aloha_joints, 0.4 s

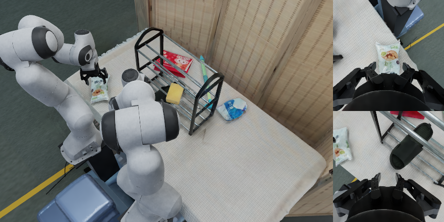R joints 13 1 42 -146 -13 160 -17, 295 162 146, 19 15 -97, 61 -79 -1, 48. L joints -2 -15 52 -162 18 142 115, 229 471 90, -11 -13 -98, -78 62 0, 85. Camera -145 -490 1299, 37 38 -85, 72 -70 0
[-0.041, -0.257, 0.899, -2.834, 0.310, 2.471, 2.013, 1.00, 0.221, 0.016, 0.729, -2.555, -0.222, 2.798, -0.300, 0.57]

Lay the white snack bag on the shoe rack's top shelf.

[-0.037, -0.266, 0.900, -2.837, 0.312, 2.470, 2.011, 1.00, 0.241, -0.011, 0.741, -2.575, 0.053, 2.786, -0.895, 0.56]
